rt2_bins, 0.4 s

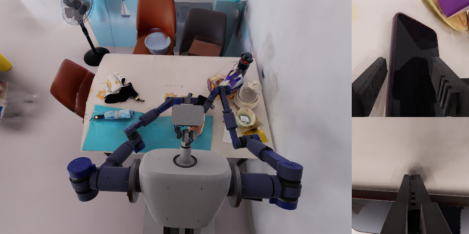R 644 -168 18, 17 9 -98, -88 47 -11, 0. L 689 -89 37, 42 -68 -60, -37 -73 58, 36. Camera -138 28 1286, 48 2 -88, 4 -100 0

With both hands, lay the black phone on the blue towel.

0 128 132 130 128 128 128 255 126 125 129 128 128 128 144
